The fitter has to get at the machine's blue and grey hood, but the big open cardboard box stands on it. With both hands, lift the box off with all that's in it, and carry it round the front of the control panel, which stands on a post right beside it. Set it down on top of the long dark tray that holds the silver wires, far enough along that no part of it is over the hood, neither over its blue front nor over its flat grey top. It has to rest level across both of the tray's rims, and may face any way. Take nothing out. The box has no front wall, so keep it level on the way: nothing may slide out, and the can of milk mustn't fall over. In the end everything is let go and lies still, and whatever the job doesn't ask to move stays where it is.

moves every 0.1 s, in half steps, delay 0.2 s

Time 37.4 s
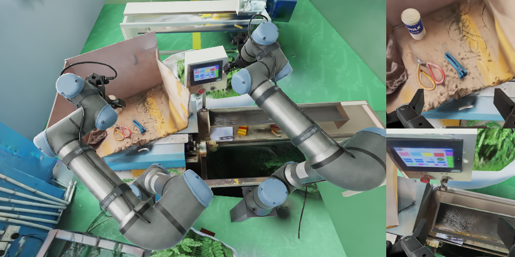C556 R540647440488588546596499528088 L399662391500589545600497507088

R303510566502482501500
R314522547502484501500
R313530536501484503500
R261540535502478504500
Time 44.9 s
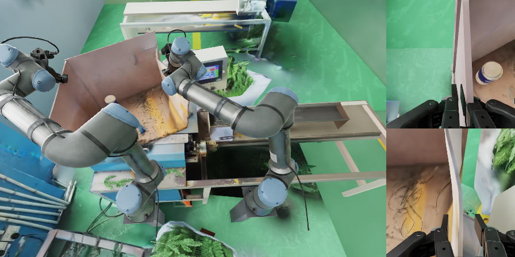C556 R461677467475587542587501550036 L325661434498587549600500504007

R507496504 L497502498
R505496503 L497502498
R505496503 L497502498
R507496504 L497502498
R507496504 L497502498
R507496504 L497502498
R505496503 L497502498
R505496503 L497502498
R505490503 L498496496
R503484502 L499490497
R503472502 L499478497
R502462504 L497466498
R500454500 L494460499
R499452497502504501490 L491458499500502500494
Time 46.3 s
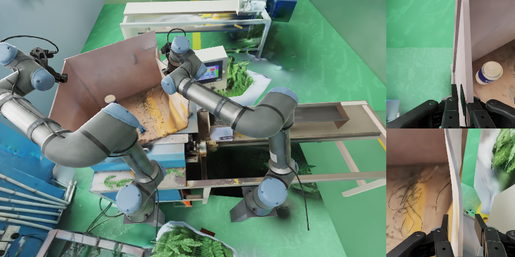C556 R461675467475587542587501550036 L326659434498587548600500504007

R496452486 L487458499
R495454481502506501490 L484460500500504500494
R497464482 L485474498
R498474487 L487484499501504503494
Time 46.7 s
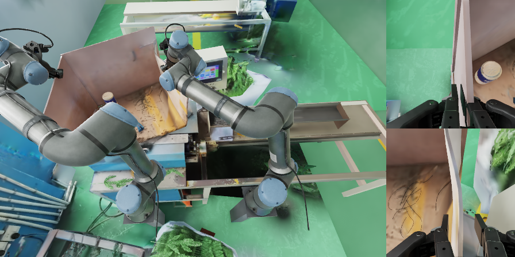C556 R460668465476587542588501548036 L324652434499588548600499503006

R502484492502502501490 L492494498
R502484492 L491494499
R501488494502504501490 L494494499
R501488494 L494494499500502500494
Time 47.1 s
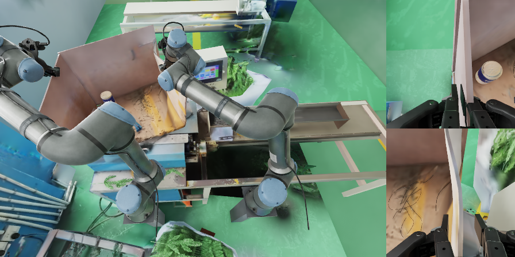C556 R459666463477587543588501547036 L323650434500588548600500501006

R501488494 L494494499
R503486495 L494494499
R502488497 L494494499
R503488495 L494496499
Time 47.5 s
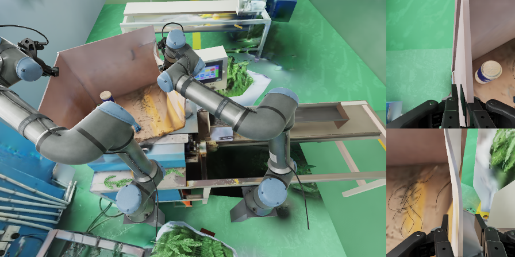C556 R459666461477587543589501546036 L322650434501588548600499500006

R502488497 L493496500
R503488495502502501490 L493494500502502501495
R500488496 L494494499
R501488494 L494494499
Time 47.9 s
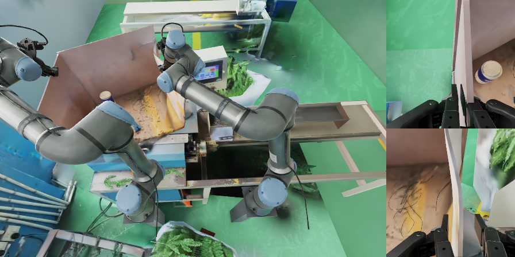C556 R459666461477587543589501546036 L322650434501588548600499500006

R502488497 L494494499
R502488497502502501490 L496494500
R502488497 L494494499
R504490498 L496496500
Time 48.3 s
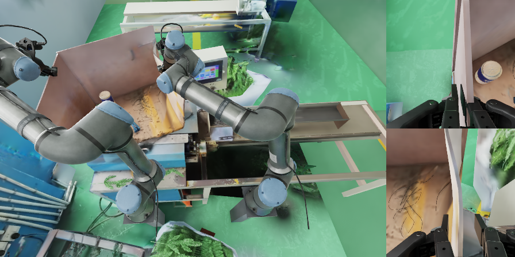C556 R458666460477587544589501545036 L321650434501588548600499499006

R504488498 L496496500
R504488500 L497496501
R504490500 L497496498
R504490500 L498496499
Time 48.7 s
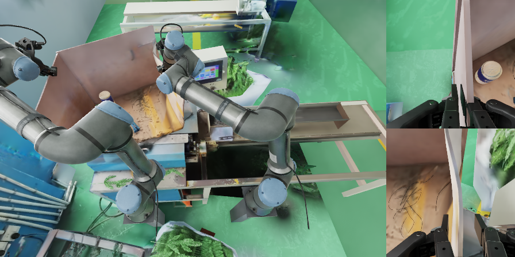C556 R458666459478587544590501545036 L321649434501588548600499499006

R504490500 L498496499
R504490500 L498496499
R504490500 L498496499
R503490502 L498496499
R501490491500504500490 L491496499501504503495
R496490479 L485496498
R492488470502508501490 L480496498501506503495
R492488470502506501490 L480496498500506500495
R492488470502508501490 L480496498500508500495
R491488472502506501490 L480496498500506500494
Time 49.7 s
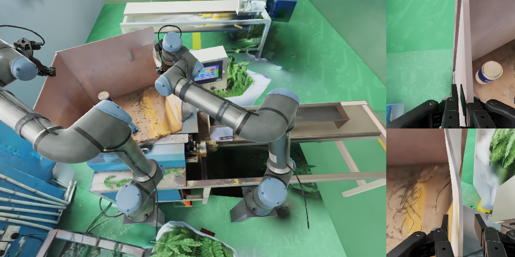C556 R456666455479587544591500542036 L319649434502588548600500496006

R492490470502508501490 L480496498502506501494
R493490473502506501490 L482496499
R494490471500506500490 L483496497502506501495
R494490471502506501490 L485496498499506502495
